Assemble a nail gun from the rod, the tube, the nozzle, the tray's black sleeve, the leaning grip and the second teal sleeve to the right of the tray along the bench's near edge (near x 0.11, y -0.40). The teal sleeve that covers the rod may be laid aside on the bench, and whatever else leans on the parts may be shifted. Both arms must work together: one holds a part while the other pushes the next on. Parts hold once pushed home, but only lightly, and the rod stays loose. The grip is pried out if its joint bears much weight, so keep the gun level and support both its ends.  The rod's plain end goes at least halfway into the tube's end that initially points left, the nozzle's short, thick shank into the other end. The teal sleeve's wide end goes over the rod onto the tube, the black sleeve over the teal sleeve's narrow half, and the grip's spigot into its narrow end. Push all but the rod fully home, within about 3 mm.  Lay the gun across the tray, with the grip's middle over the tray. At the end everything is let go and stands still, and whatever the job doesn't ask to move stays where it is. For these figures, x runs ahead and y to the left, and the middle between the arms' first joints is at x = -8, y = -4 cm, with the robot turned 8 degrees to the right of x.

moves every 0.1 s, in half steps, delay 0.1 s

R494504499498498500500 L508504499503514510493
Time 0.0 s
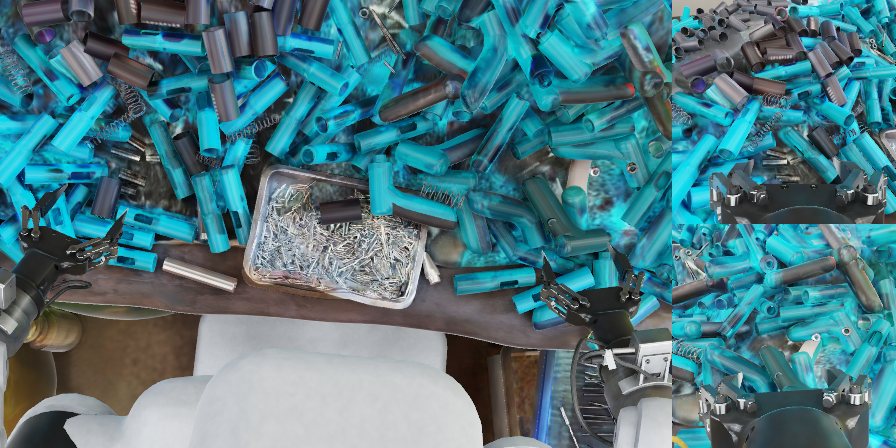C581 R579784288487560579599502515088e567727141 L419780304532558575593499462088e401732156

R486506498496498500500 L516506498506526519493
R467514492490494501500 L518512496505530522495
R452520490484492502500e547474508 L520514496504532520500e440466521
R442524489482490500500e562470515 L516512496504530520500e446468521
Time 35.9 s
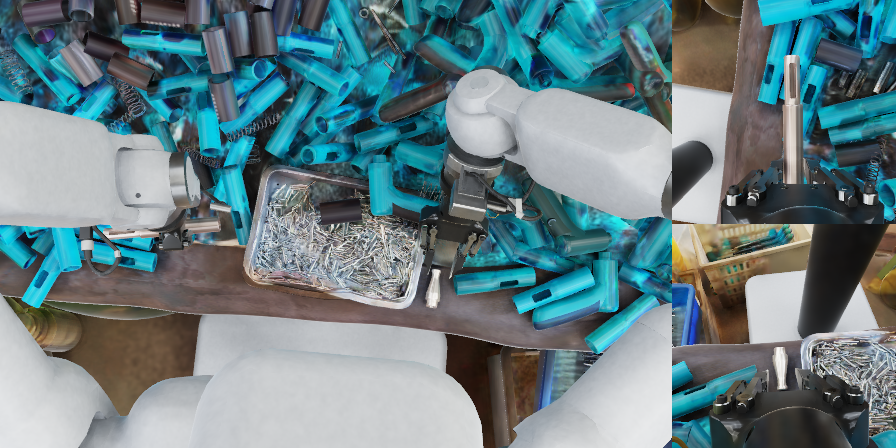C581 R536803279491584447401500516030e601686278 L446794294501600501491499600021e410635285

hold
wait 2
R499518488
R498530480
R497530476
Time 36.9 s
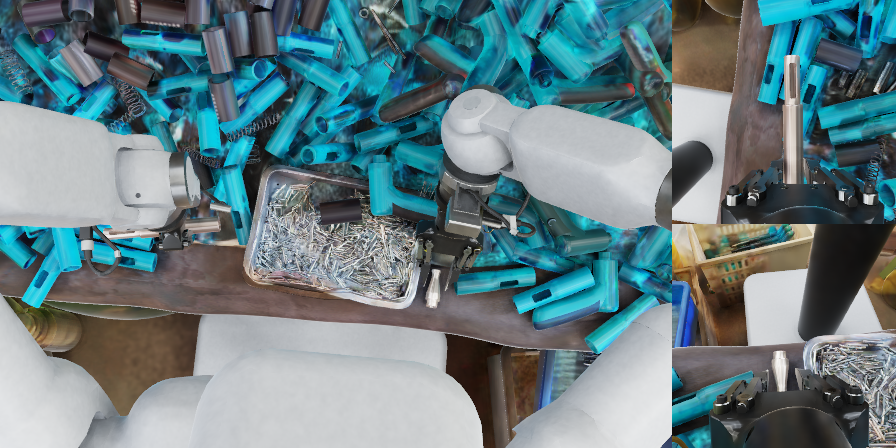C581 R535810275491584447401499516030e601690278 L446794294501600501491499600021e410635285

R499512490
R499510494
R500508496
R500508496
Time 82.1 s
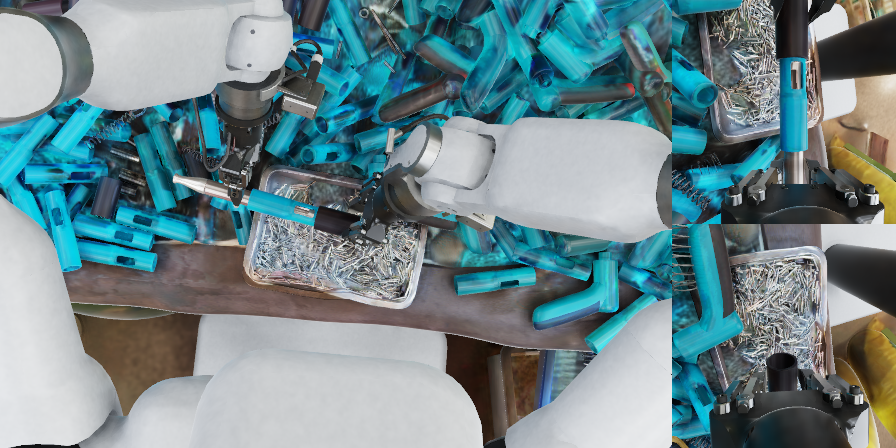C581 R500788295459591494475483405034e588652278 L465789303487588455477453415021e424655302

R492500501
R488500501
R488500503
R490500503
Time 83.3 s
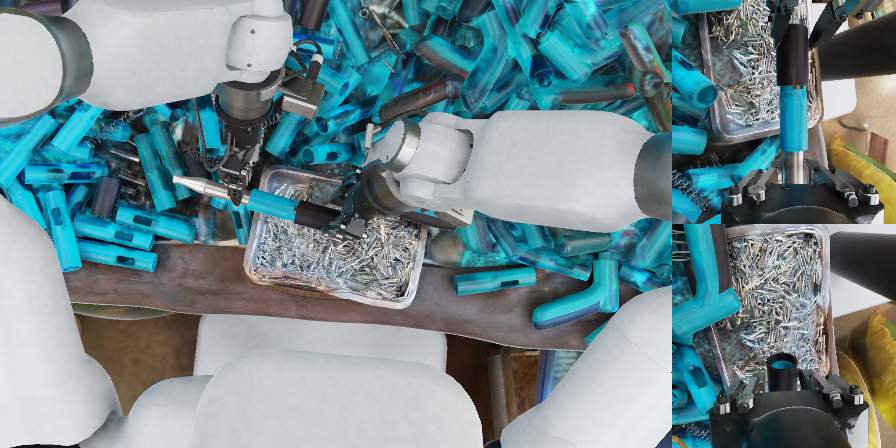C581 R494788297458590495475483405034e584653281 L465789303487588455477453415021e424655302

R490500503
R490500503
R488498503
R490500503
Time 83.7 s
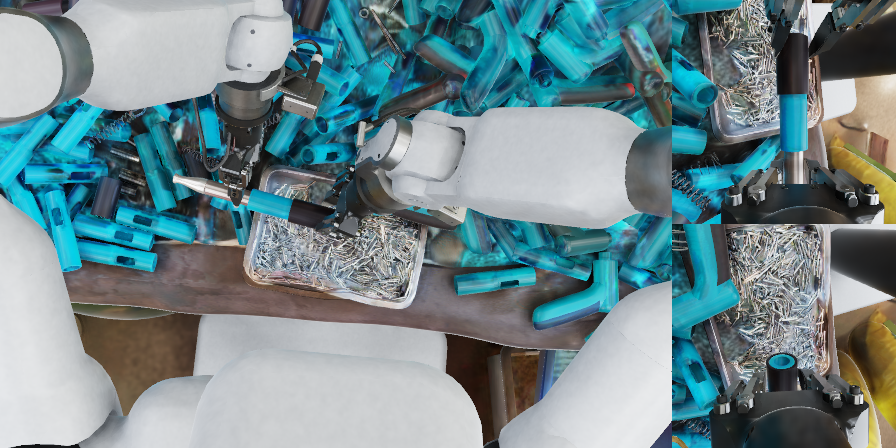C581 R492788297458591495475483405034e582654282 L465789303487588455477453415021e424655302

R486498504
R488498503
R490498503 L506500499
R492496503 L508500499
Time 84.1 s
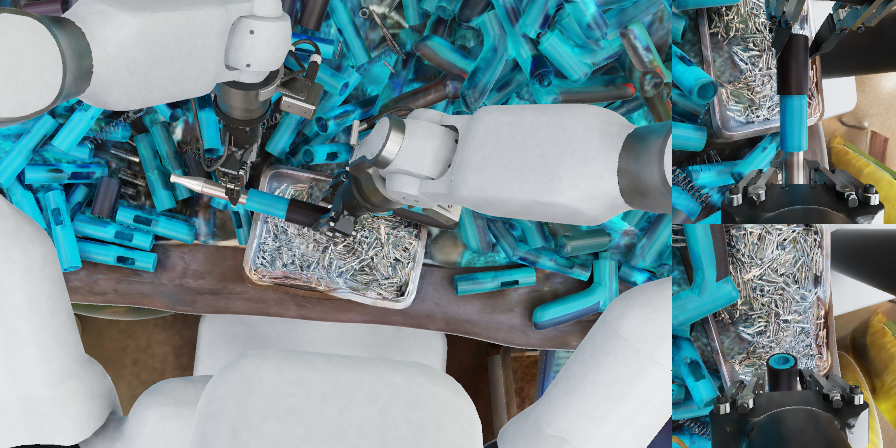C581 R491788297459591494475483405034e581654283 L464789303486588455477453415021e424655302

R500500500500500500490 L508498497
L508498499
L508498499
L508498499
R498500500500500500517 L508498499
R498500500500500500517 L508498499
R498498500500500500514 L506498499
R500500500500500500505 L494502503
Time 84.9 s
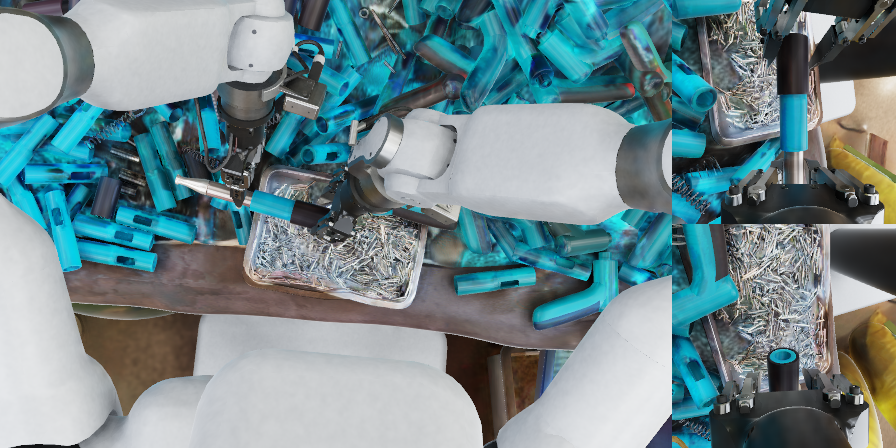C581 R491788297459591494475483405047e581654284 L465788303488588454477453415021e424655302

L494502503
L496502502
L496502502
R517474504500504500500 L482502504
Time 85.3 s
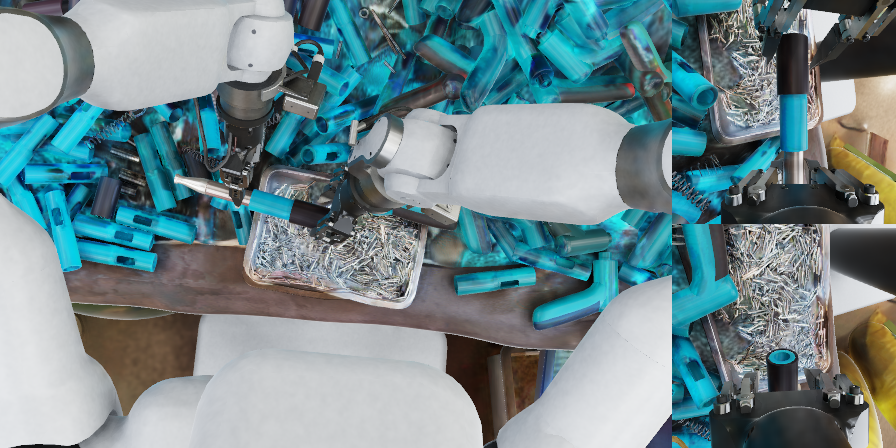C581 R490788297459591494475483405050e581653283 L465789303487588455477453415021e424655302

R531448506500506500500 L471500508
R523460505 L476500505
R523486507498518500500 L478498505
R533500510496534500500 L472498505498500498490
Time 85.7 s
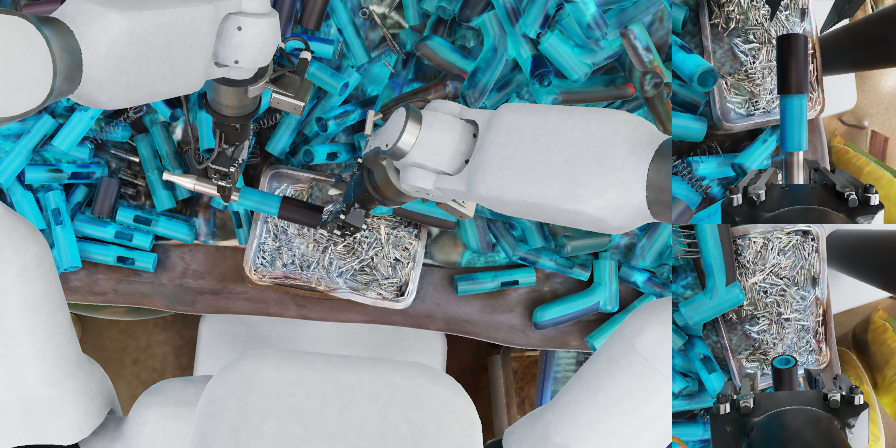C581 R495781299458591497470483406050e586650277 L461789304487588455477453415021e422655302

R538504515498540500500 L478498505
R535508510496538499500 L492498503
R535508510496538500500
R536508514498538500500e541522475
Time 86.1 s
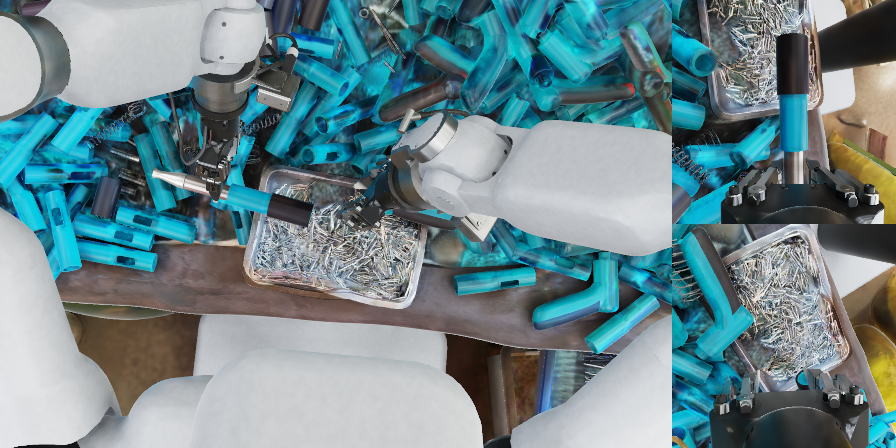C581 R502782303459591507445481419050e593651272 L457789305488588454477452415021e420655301

R534508512498538500500e539524475
R529508509496538500500
R531508510496538500500
R533510510496538500500
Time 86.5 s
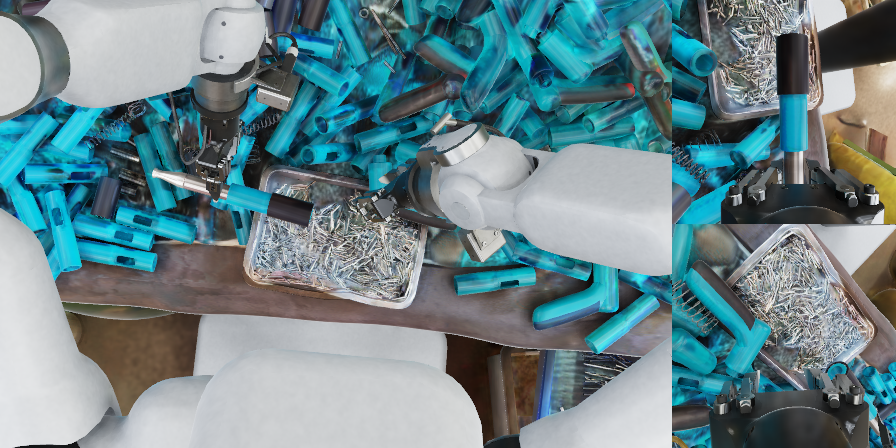C581 R509784307462591517424480438050e600655268 L457789305488588454477452415021e420654301

R533510510496538500500
R529510509496536500500
R519508504498522500500e515518492
R510512501498522500500e510520501
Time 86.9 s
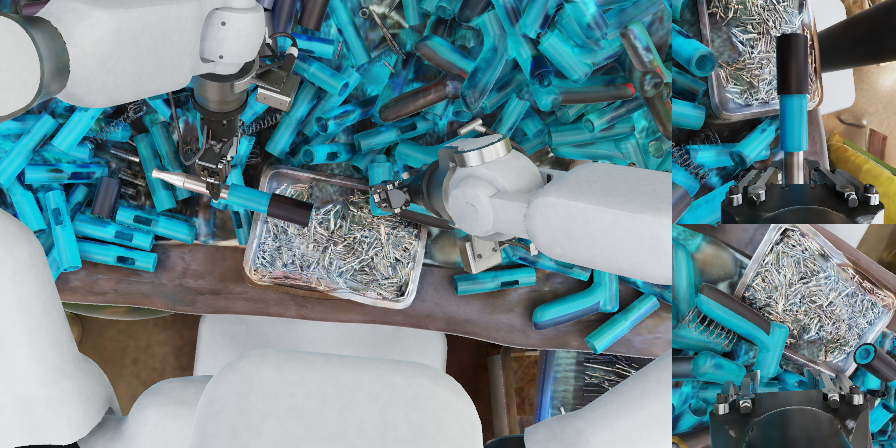C581 R516785310468591525411479460050e603657266 L457789305488588454477452415021e420654301

R507512505498528500500
R504512501496522500500
R498510500498516500500
R496512502498514500500
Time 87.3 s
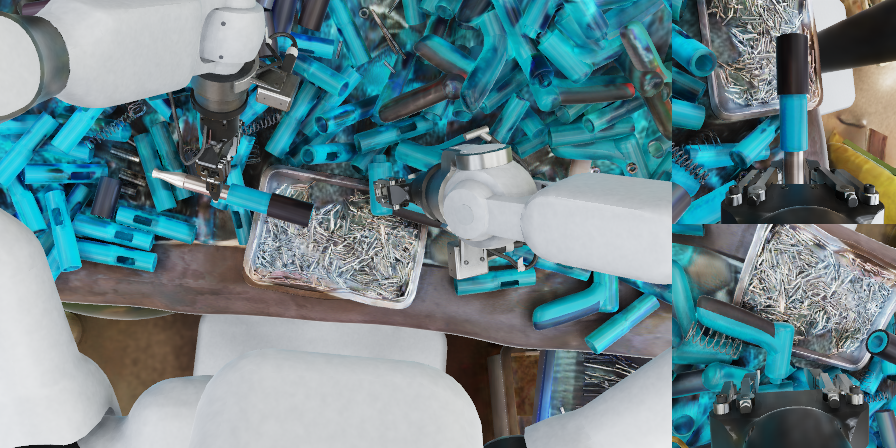C581 R518788311473592529405479477050e604660267 L457789305488588454477452415021e420654301

R494512499498514500500
R498512502498516500500
R496512499498514500500
R498508498500508500500
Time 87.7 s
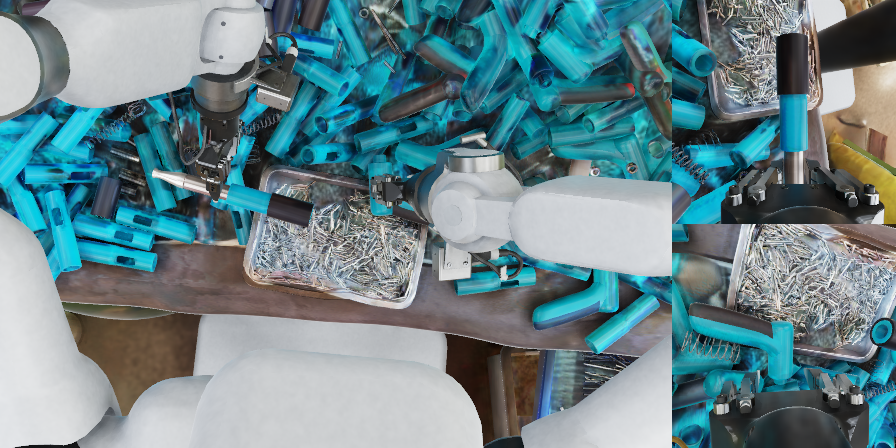C581 R517790312476592531403479488050e602662270 L457789305488588454477452415021e420654301

R498504498e504510501
hold
hold
hold
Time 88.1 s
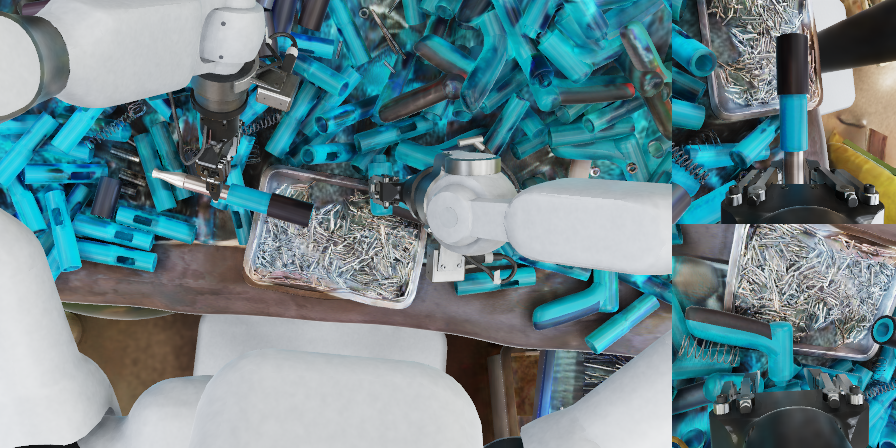C581 R517791312476592532403479490050e602664271 L457789305488588454477452415021e420654301

hold
R495518505
R491532511
R490534513498498500500
R493520511
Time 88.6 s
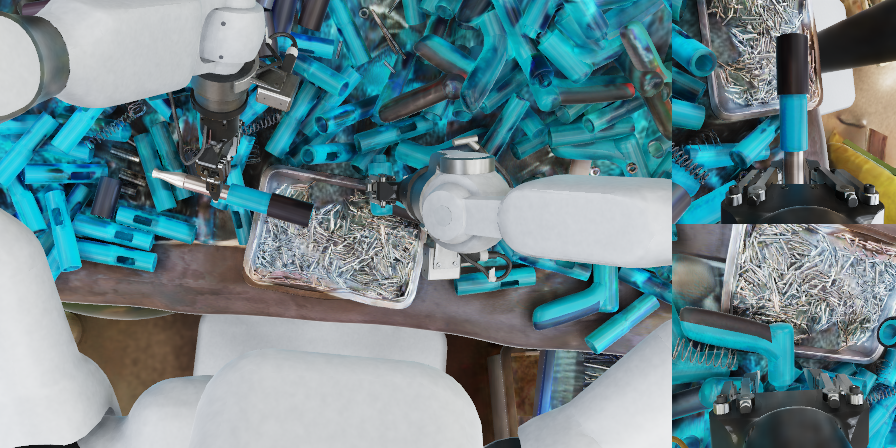C581 R516795313476592531403479489050e600666274 L457789305488588454477452415021e420654301

R495516509
R493518507
R495518505
R495512505
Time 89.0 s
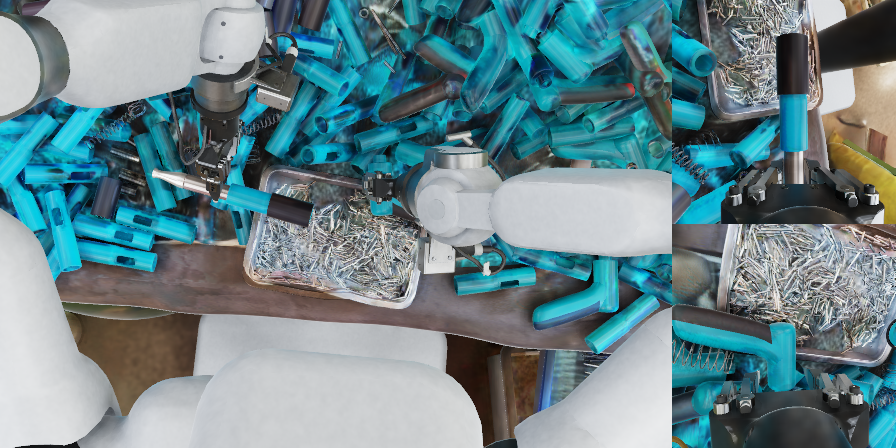C581 R515798314476592531403479489050e598668277 L457789305488588454477452415021e420654301

R495510505
R497508504
R497508504
R497510504
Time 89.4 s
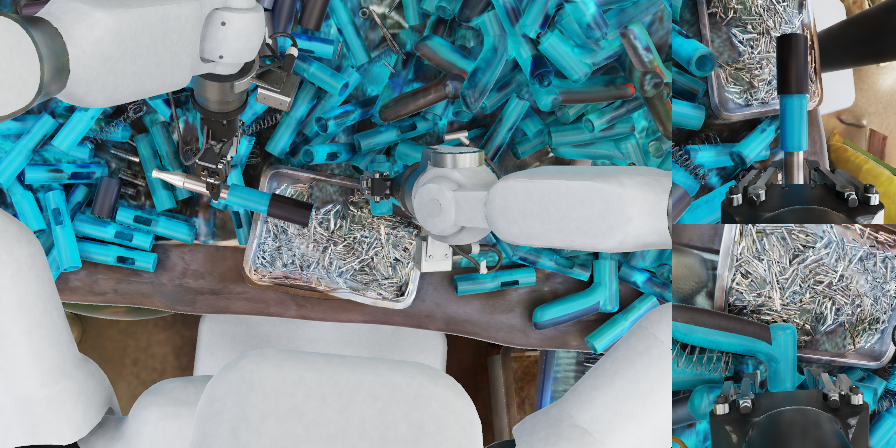C581 R514801315476592531403479489050e597669278 L457789305488588454477452415021e420654301

R497510504
R496506502502498500460
R496502502502498500460
R498500498500500500462
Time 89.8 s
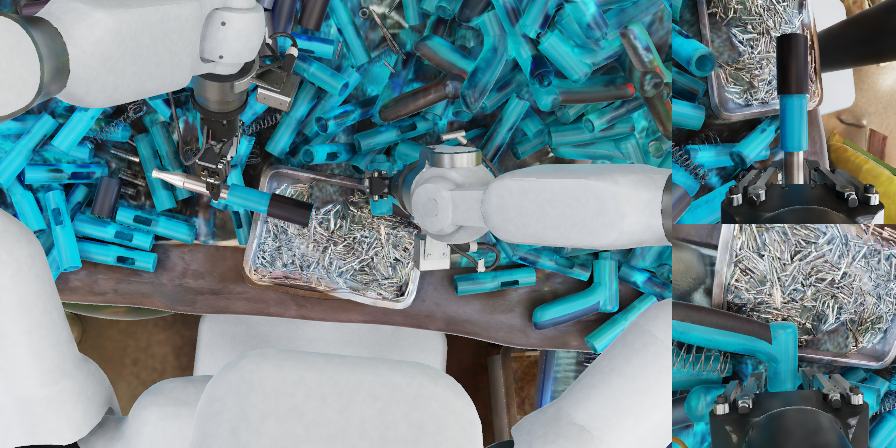C581 R514802316476592531403479488036e596671279 L457789305488588454477452415021e420654301

R500500498498500500468e506506497
R500500498498500500468e506506497
R500500500500502500468
hold
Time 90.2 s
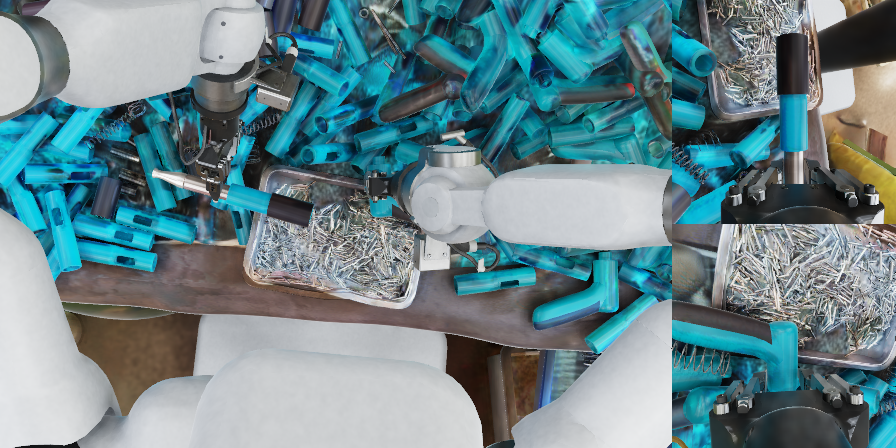C581 R514802316476592531403479489033e597671279 L457789305488588454477452415021e420654301

hold
hold
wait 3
R501474492
R500448484
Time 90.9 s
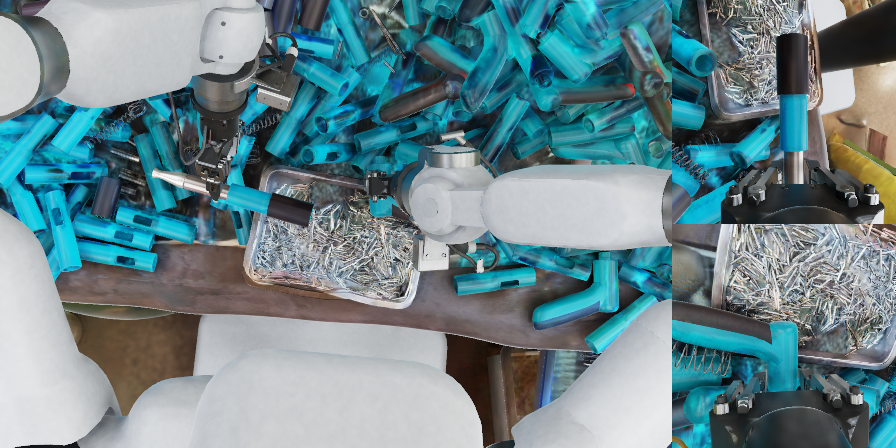C581 R514801315477592531403479489033e597670279 L457789305488588454477452415021e420654301

R496438482502488500490
R495444476500478498490
R497464478498472498490
R496484482500466496490e510486483
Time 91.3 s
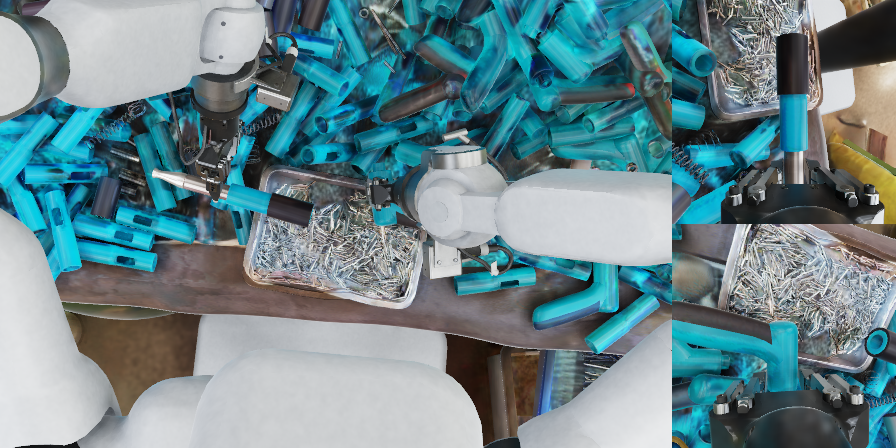C581 R513791310474593527404480479033e600664273 L457789305488588454477452415021e420654301

R500496482497464494490
R496494484498464496490
R499494488499464494490
R498496486497464494490
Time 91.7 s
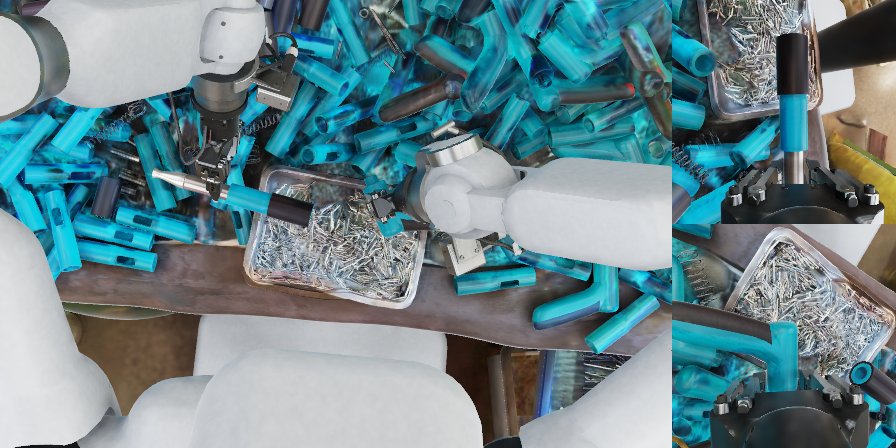C581 R512790305471594517413482454033e600661271 L457789305488588454477452415021e420654301

R496496486497462494490
R498498486499464494490
R498496484498464496490
R498496484498464496490
